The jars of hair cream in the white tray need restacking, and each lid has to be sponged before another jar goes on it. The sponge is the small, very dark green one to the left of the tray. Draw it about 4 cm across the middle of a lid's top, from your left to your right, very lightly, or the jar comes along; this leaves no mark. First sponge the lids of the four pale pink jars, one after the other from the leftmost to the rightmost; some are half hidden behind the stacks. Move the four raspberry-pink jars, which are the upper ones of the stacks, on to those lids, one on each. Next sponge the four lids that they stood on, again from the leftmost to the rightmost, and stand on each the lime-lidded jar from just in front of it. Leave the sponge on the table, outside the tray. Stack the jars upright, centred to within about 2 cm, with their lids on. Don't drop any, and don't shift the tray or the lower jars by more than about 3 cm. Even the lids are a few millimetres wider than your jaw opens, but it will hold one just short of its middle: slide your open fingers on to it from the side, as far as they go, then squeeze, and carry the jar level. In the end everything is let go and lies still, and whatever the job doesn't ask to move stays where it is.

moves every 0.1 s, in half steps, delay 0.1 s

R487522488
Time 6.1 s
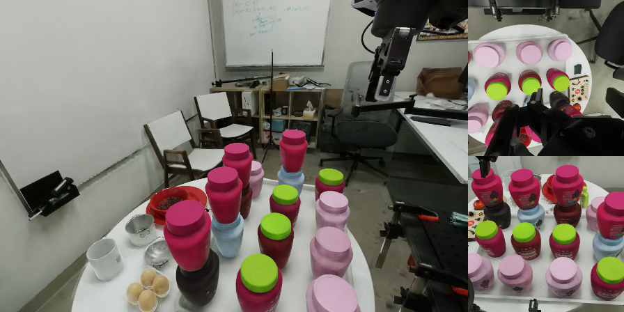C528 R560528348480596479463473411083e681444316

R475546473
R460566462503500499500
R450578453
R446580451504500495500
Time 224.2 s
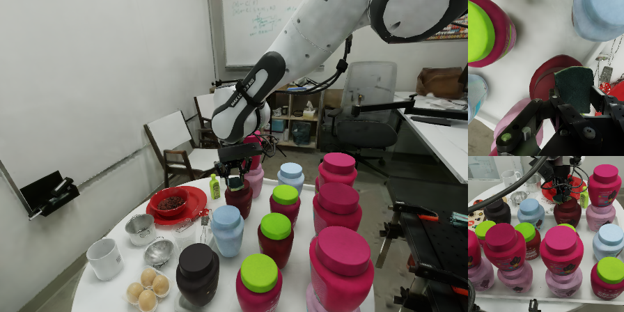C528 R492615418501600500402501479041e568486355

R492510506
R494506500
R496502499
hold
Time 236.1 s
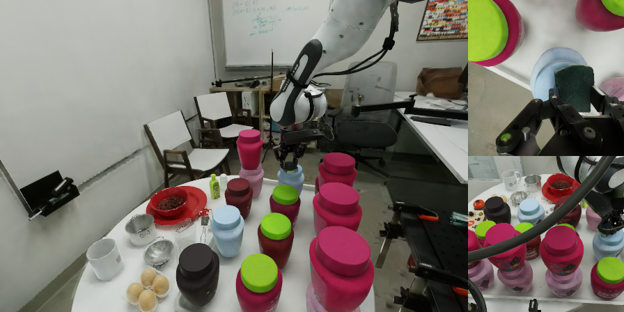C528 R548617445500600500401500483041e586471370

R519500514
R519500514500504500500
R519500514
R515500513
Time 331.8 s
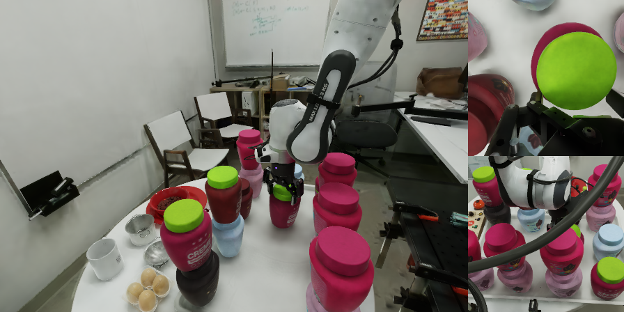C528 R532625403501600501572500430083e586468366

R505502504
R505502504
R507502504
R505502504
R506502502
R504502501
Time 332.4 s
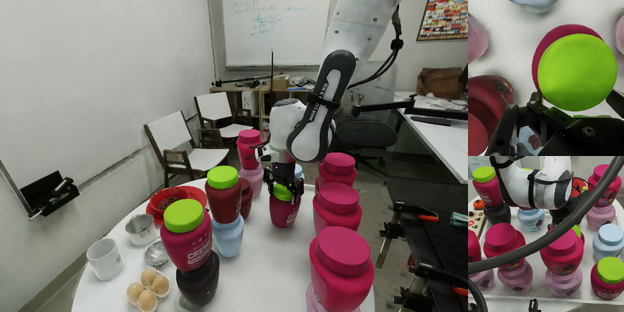C528 R533625404501600501572500430083e586468367

hold
hold
R501502496
R501502496
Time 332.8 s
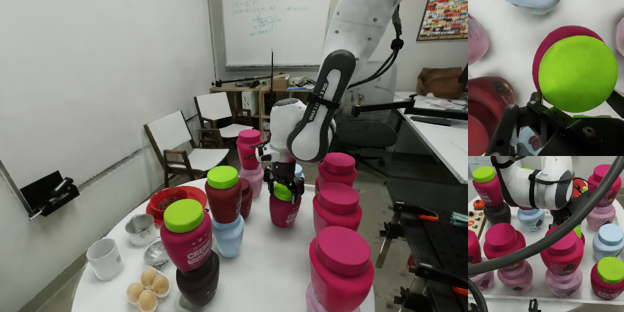C528 R533625405501600501572500430083e586468367

R500502494
R500502494
R500502494
R501502496
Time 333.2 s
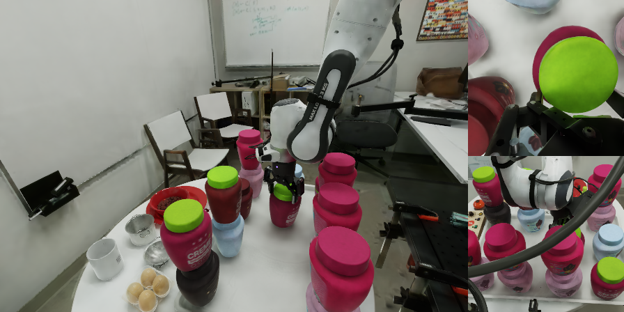C528 R533625404500600501572500430083e586468367

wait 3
R499498496
R497496495
R494494492
R490492491
R487490489
R483490486
R480490485
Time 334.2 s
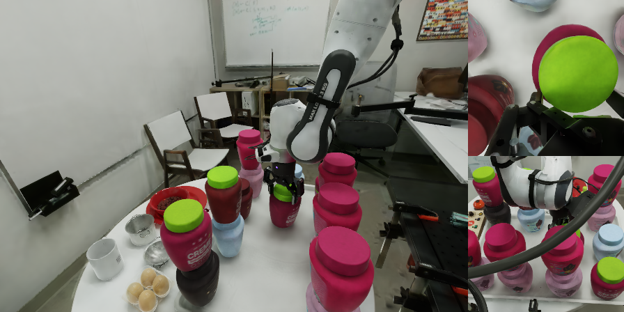C528 R533625403501600500572499431083e586468367

R475490486
R478490489502496501500
R483490493502492501500
R487492496502488501500
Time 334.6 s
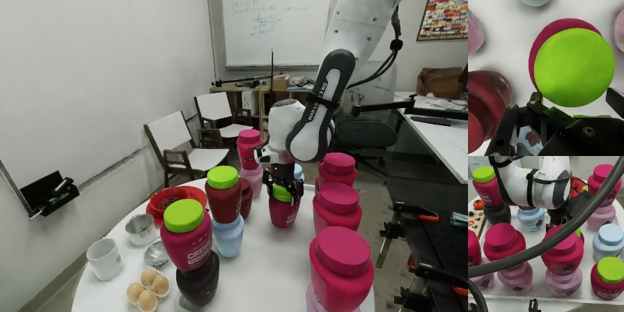C528 R532625401501600499573499432083e586468367

R490492497502482501500
R494492498502480501500
R496492499504478501500
R498492499504478501500
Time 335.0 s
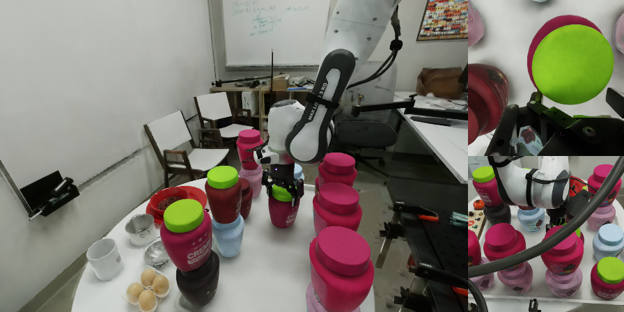C528 R532626401501600498579498438083e586468367

R498490499503478503500
R498490499503480503500
R500490500503482503500
R498490499503484503500
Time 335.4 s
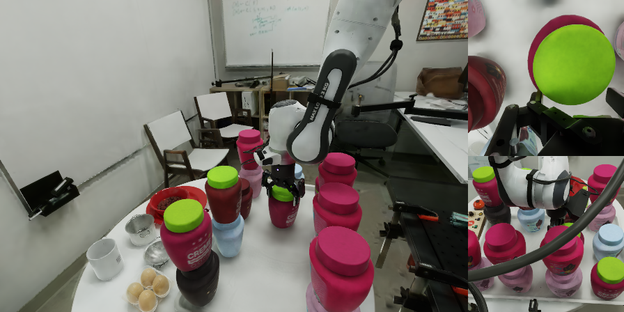C528 R532626401501600498583498444083e587468368

R499490497503484503500
R499490497503486503500
R496488499505488504500
R495488503505490504500
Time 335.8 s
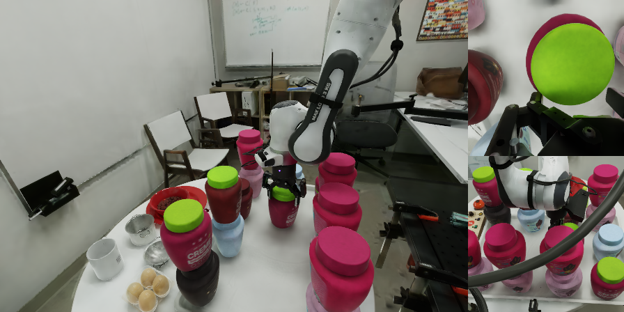C528 R533626400502600498586497448083e587468368

R495488503505492504500
R494486505505494504500
R492486504505496504500
R493486502505498504500
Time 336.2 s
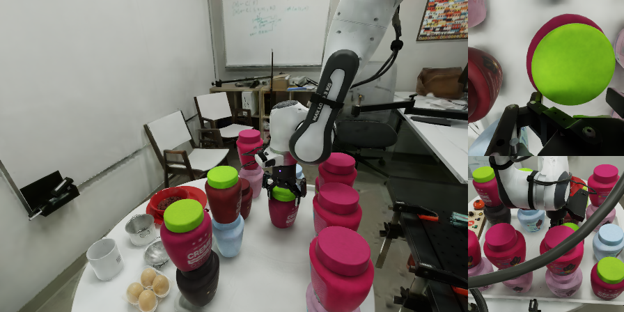C528 R533626400502600498587497451083e587468368

R493486502
R492488504
R494490505
R495492503
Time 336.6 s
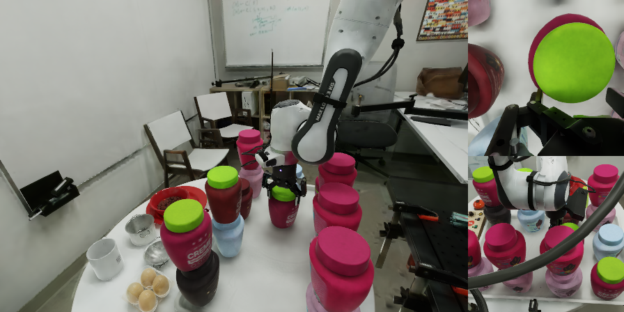C528 R533625400500600500587500452083e588467368

R497498501
hold
hold
hold
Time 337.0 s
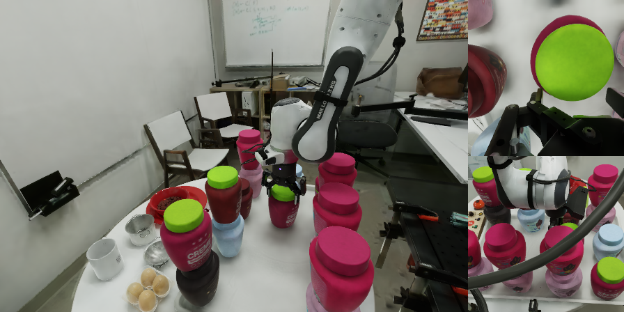C528 R533624400500600500587500451083e588466368

hold
hold
hold
hold
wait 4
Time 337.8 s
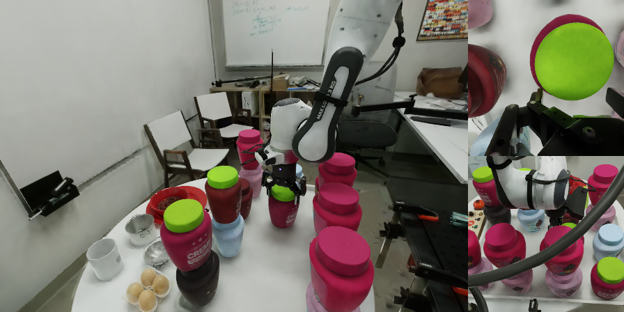C528 R533624400500600500587500451083e588467368

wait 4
R497502503500498500500
R497502503
R496502505
R496502505
R496502505500496500500
R498502506
R498502506
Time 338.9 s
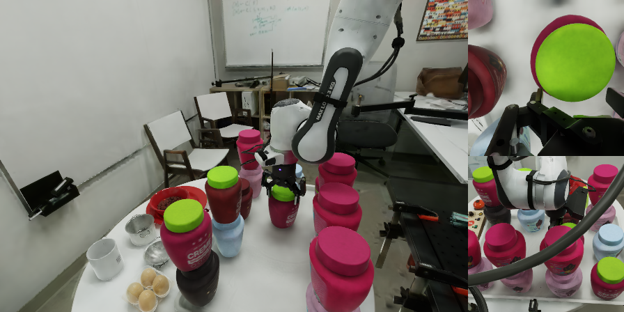C528 R532625400500600500587500451083e587467368

R498502506498494499500
R500502506
R501502504
R503502505
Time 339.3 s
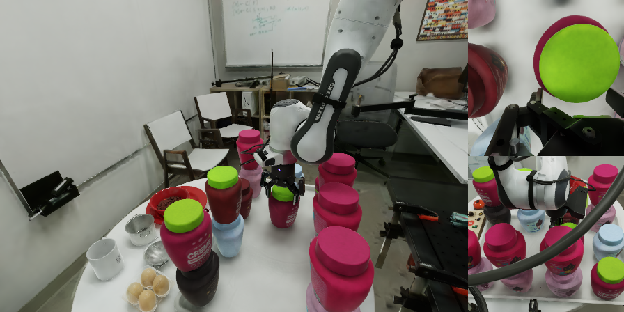C528 R532625401500600501588500453083e587467368

R503500503
R503500503498496499500
R503500503
R505500504
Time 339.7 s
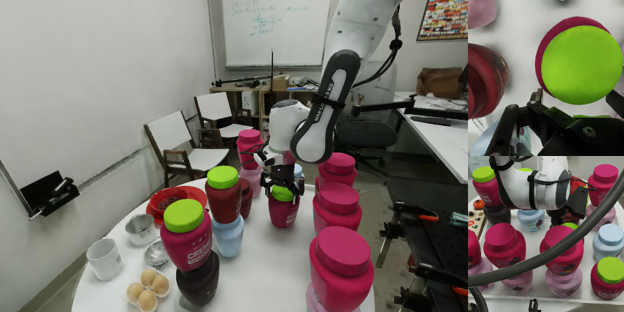C528 R531625402500600501588500453083e587468368

R505498504
R505498504
R505498504
R505498504
